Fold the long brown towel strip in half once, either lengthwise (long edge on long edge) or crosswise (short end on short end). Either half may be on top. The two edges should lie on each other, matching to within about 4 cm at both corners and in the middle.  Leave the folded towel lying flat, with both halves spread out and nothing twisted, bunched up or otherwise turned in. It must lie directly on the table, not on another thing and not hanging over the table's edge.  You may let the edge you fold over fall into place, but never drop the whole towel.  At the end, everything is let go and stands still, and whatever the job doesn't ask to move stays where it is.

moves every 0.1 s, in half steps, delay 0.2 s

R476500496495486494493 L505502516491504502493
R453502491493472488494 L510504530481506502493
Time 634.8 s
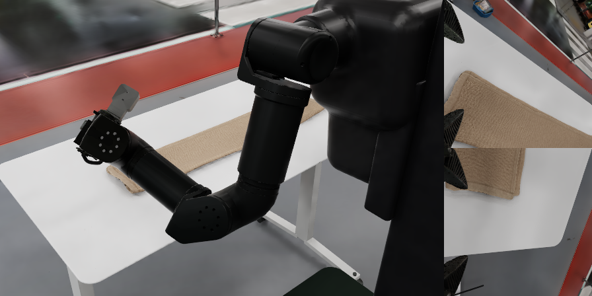C532 R593681654484578560571466562096e621642540 L430669527495561579586543472095e503642428

R444500493492466483488 L513500543478508504488
R444502490492464483490 L513502543478510504491
R447500493492464483487 L513506540478510504488
R447502493492466483490 L511510537478508504491
R447502493493466485487 L514512537478510504487
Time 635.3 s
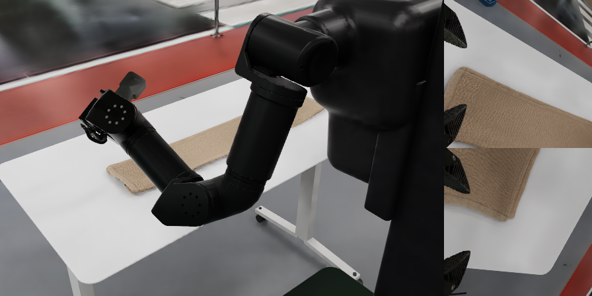C532 R581682651479584550549465580085e625639547 L432671535498573568583540460083e496640434

R447504493493466485490 L512512539478510504491
R448506492492466483487 L511514537477508503487
R448506492492466483491 L511516537477508503491
R448506492491466485487 L511518537478508504488
R449506494491466485491 L514520537478508504491
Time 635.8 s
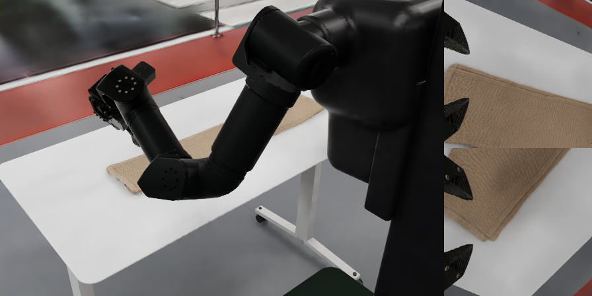C532 R567684648478591536517467593068e624633557 L435674544500585552578533446067e488636445

R451506495493466485487 L513522536477510503488
R449506494493466485491 L513522536477510503491e474470555
R451508492491466485487 L511522534478508504487
R449508494491466485490 L510526533478508504491
R449508494491466485490 L511528534477508503491
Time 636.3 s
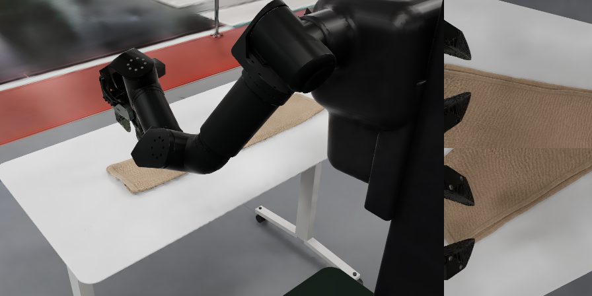C532 R556686645481595524487474596053e619627565 L438679552501593536573524436053e483631457

R450510491491466485494 L510526533477508503495
R469504496495480491500 L508514519487506503500e488470537
R472504496495484494500 L505516514488504501500e488470530
R472508494494480492500 L500520513485504504500
R467506493494478492500 L507516522487506503500
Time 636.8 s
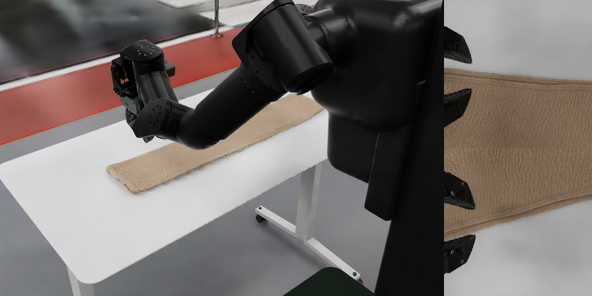C532 R545689644488599513459484590042e608620571 L441685560500598520568514428041e481623471

R479502496496488495500 L504510512491504502500
R483500498498492497500 L499510506493502501500
R485502497496490495500 L502510509491502502500
R482504496496488495500 L504510512491502502500
R482502496498488494500 L501508512494504502500e497472525
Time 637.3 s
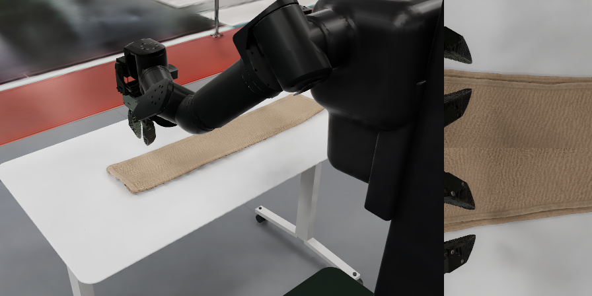C532 R540691643493599507446490584042e601616573 L441689562499599510566508425041e481618480

R483502498499490496500 L499510508494502502500e496472524
R482502499498490497500 L496508505492502503500
R489502499498492497500 L502506506494502502500
R492498499 L502502503
R496498501
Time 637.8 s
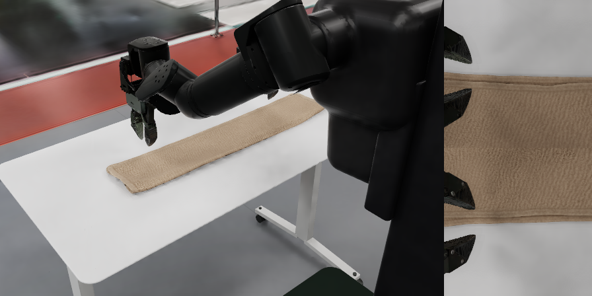C532 R537692642496600504438495578042e594611574 L442691564498600504564504423041e482612487

hold
hold
R496498498
hold
hold
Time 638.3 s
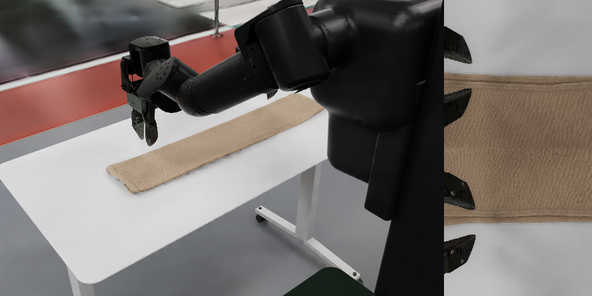C532 R536692642497600504437496577042e592610575 L442692565497600503563504423041e483611488

hold
hold
R500506503501502502500 L497506502
R496512505504502502500 L495510506503500500500
R495514506 L498512507
R497508502 L500508503
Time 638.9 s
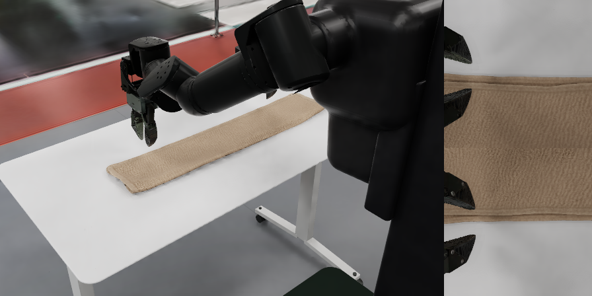C532 R535692642496600505437494577042e592610575 L441692565497600503563504423041e483611489

R498504504 L499506506503500500500
R498506504 L496508508
R498510501e500500500 L498512507503500500500
R498512501 L500514503
R500512503 L501514502
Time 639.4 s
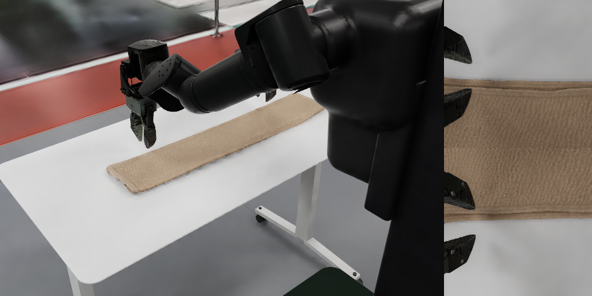C532 R535695643496600505437494578042e591610574 L440694566496600505563506423041e484610490

R498508501 L503512500
R496508501 L501510502
R497510502 L501512502e496490505
R498508501e499500498 L503510500e495492504
R497508502e499500498 L494510495
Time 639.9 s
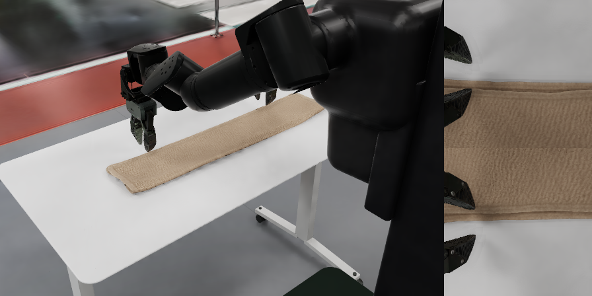C532 R535698643496600505437494578042e588609574 L440698567496600506563507423041e485609492

R497510502 L498514497
R500500500 L500500500
R500500500 L500500500
hold
hold
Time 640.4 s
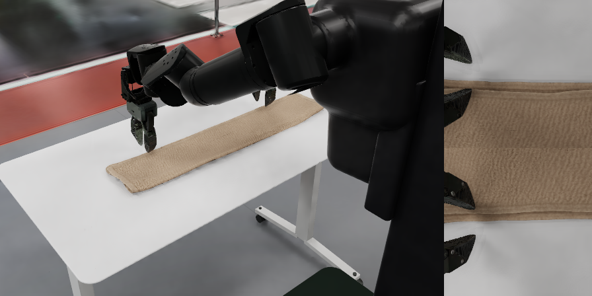C532 R535699643496600505437493577042e586607574 L440699568496600506563507423041e485607494

hold
hold
R509502493498500497481 L507502489498500497481
R515502483494500495481 L514504482494500495481
R517504482492500493485 L515508481492500493485
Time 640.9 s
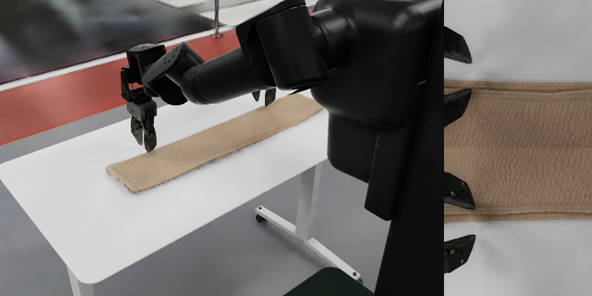C532 R535699643496600505437494578040e586607574 L440699568496600506563507423039e486606494

R515506483494500495494 L512510483494500495494
R515506483494500495500 L514510482494500495500
R515506483494500495500 L515510481492500496500
R515506483494500495500 L517510479494500495500
R516506485494500495500 L515508481494500495500
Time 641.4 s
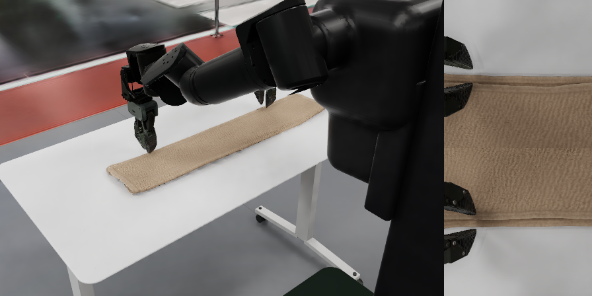C532 R537699640500600501437499577024e587608574 L442698565499600501563501422023e485607494

R511506489496500498477 L510508487495500496478e498496501
R508506494499500498477 L505508491496498498478
R508508494499500498483 L501508494497500500485
R507508492496500498492 L504508492499500498492
R507506492496500498492 L504508492499500498492e498506494
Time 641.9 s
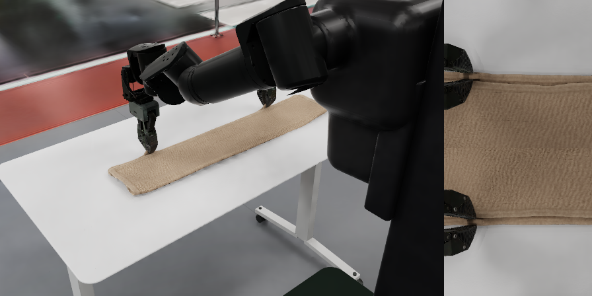C532 R538699639501600499437502577009e588608574 L444698563502600498563498422009e485606494

R506506495499502498492 L502508493499498498492
R506506495 L502508493
R505506494 L502506493
R505506494 L502506493
R505506494 L502504493
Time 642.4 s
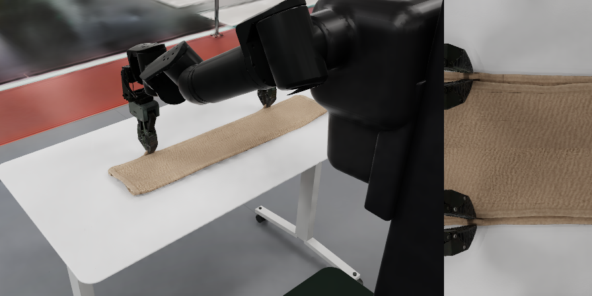C532 R539699638502600498437502578009e588608574 L444698563502600498563497422009e485606494

R500500500500500500492 L500500500500500500492
hold
hold
hold
hold
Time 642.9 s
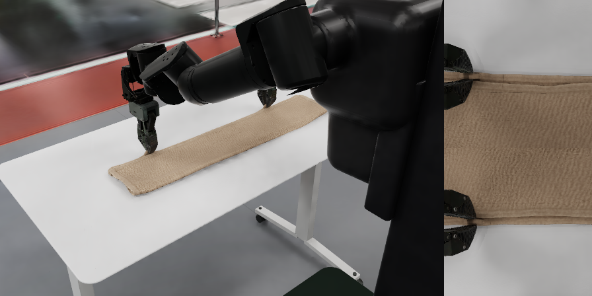C532 R539699638502600499437502578009e589609574 L444698563502600498563497422009e484607493

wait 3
R502474496509500508492 L502474496509500508492
R505446494518498517492 L505446494521498517492
R518430481527498522492e660572485 L519426482530500522492e440566354
R532426473531500524492 L532416475534502527492e455554357
R546434452532498525492e661546456 L546420454535502529492e470548356
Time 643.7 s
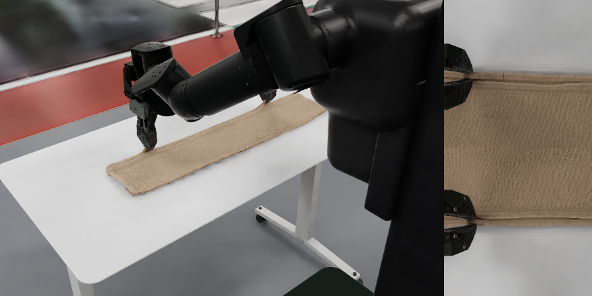C532 R538694638496600504437495577009e599614574 L444695562497600503564504423009e480612484

R555442440532498525492 L559432442535504526492
R559468436527500522492 L559462439530504522492
R555488437525500519492 L554482443525502519492
R551498442519500515492 L551494448519502515492
R547514443518498514492 L546512449519502515492
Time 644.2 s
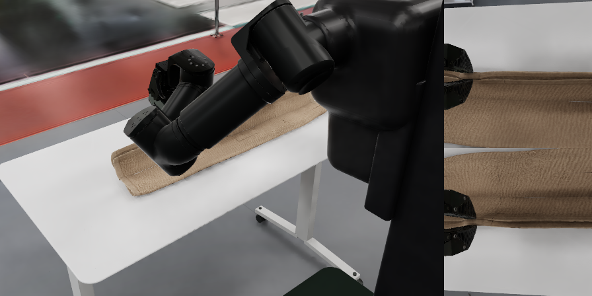C532 R547678627474592531442460571009e636625563 L453678551474592531558540430009e473623451

R547528446521500517492 L545526450522500516492
R547538446518500514492 L546536449518500514492
R542544453515500513492 L538540458517500515492
R530544464515500513492 L530542467515502513492
R525542468512500509492 L525542470513500510492
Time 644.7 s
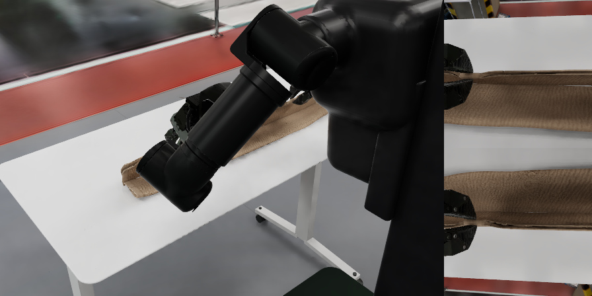C532 R557681615461578548450438561009e658625547 L463681539461579547550562439009e480629432

R520534474509500508492 L517532477511500507492e538514461
R512526483509500508492 L511526484511500507492
R509524488508500507492 L505522491509500508492
R504520492508500507492 L504520492506500505492
R505518494506500505492 L504516495506500505492
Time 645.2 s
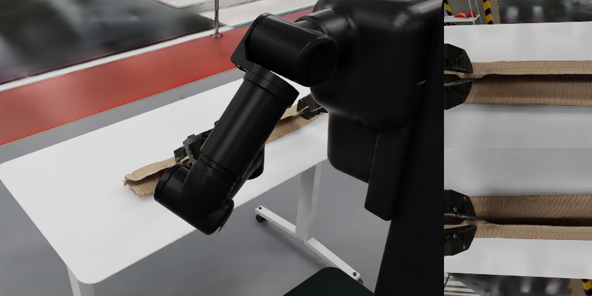C532 R563690609453568557457426552009e665624535 L468689534453567558543574448009e490633420

R504516492506500505492 L502514496506498505492
R504512495506500505492 L504514495505498504492
R504514492506500505492 L504514495505500504492
R501510494 L502512496504500505492
R501508494 L502508496
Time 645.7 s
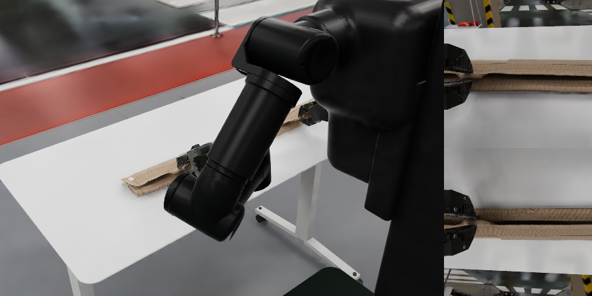C532 R564694608450561561461421547009e666625530 L469693533450561561539579453009e494635417

hold
hold
hold
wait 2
R500496497500498500516 L502498496500500500516
R502492496498498501516 L504494495502500499516
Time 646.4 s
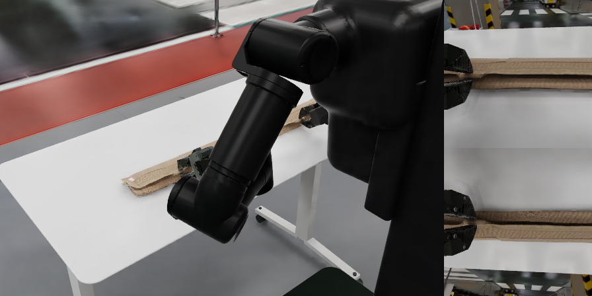C532 R564695608449559563462419546009e667625529 L470694532448559562537581455009e496635416

R515484483500500500522 L514484482500500497522
R526474472501500502515 L522474470500500500514
R533452461494500495529 L531448465495502496528
R538434461487500490524 L537432463489502489523
R524408469486498488540 L526404478487500487540
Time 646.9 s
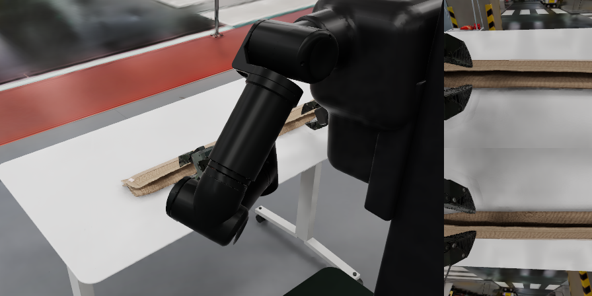C532 R567691603449560562462420547032e670621528 L473691527449560561538580454032e495633413

R522404476483500485535 L519398485486500485535
R505434491491500492525 L507430499495502494525e488496507
R497474500499498498512 L499472506500502500512e506502495
hold
L497494502
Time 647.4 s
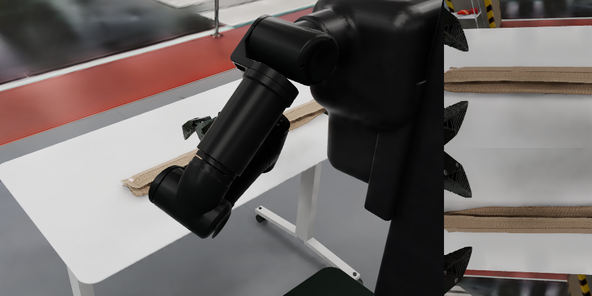C532 R572674597455571554455429555078e677610532 L478674521455571555545570445078e488630414

L497496502
L498496504
hold
hold
hold
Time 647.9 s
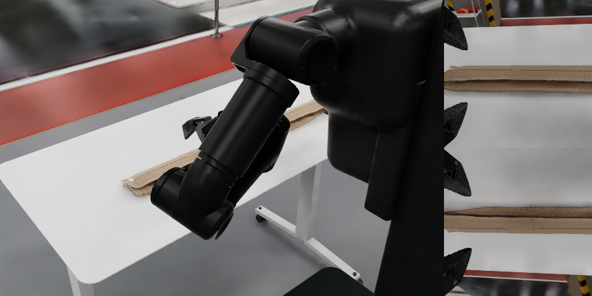C532 R573674597455571554455430555080e677610532 L478674521455571554545570445080e489630414

hold
hold
hold
hold
hold
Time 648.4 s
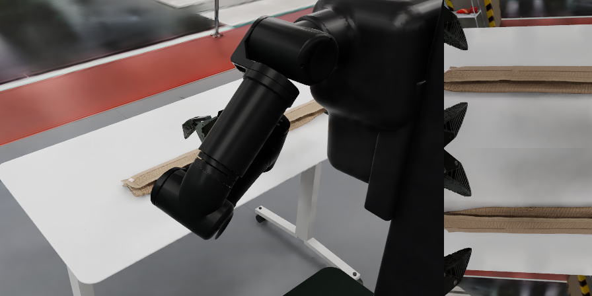C532 R573674597455571554455430555080e677610532 L478673522455571554545570445080e489630414

hold
hold
hold
hold
hold
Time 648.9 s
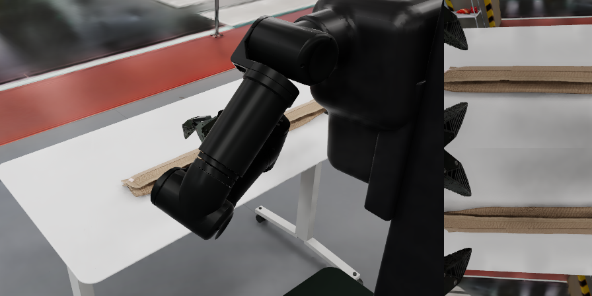C532 R573674597455571554455430555080e677610532 L478673522455571554545570445080e489630414

done
